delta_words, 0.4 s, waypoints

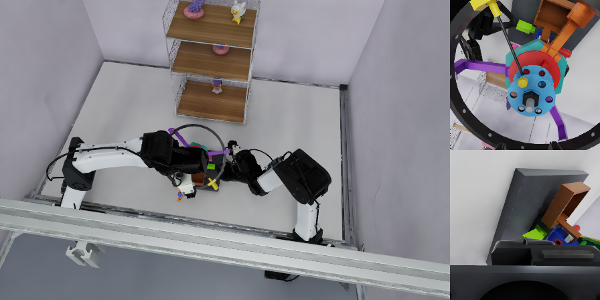R -19 1158 659, -68 54 50, -71 -65 -27, 0. L -106 930 560, 18 80 57, -96 27 -8, 29. Camera 1202, 1 84 54, 100 -1 0

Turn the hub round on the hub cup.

R right 22 down 1 near 11 tipnear 1 ccw 3 L left 10 down 3 away 10 tipnear 6 ccw 1 tipright 2 open 12
